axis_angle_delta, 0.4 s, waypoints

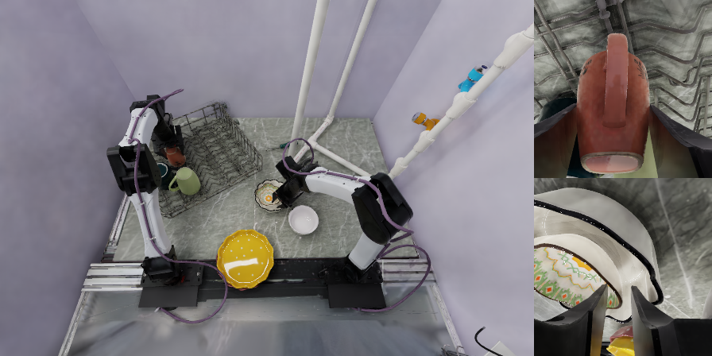R 257 -56 42, 20 21 -96, -69 -66 -29, 22. L 465 372 84, 18 3 -98, 28 -96 2, 64. Camera -123 6 855, 52 -2 -86, -1 -100 2

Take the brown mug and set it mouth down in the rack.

right position: -0.1 -0.1 0.0; rotation: -0.97 -0.10 -0.21 0.5; gripper: 0.0
left position: 0.1 -0.1 -0.1; rotation: -0.04 0.11 0.99 0.6; gripper: 7.7
